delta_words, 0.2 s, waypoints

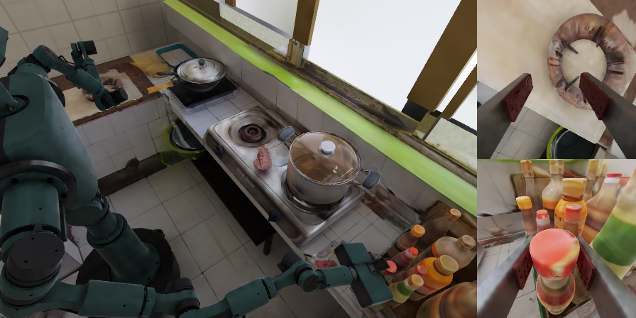R 424 761 265, 92 31 22, 23 0 -97, 34. L -851 823 1294, -28 91 31, 33 -21 92, 48. Camera 963, 0 75 67, 100 1 0

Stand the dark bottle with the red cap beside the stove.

R right 1 up 68 tipright 1 close 34 L right 0 tipaway 0 close 1
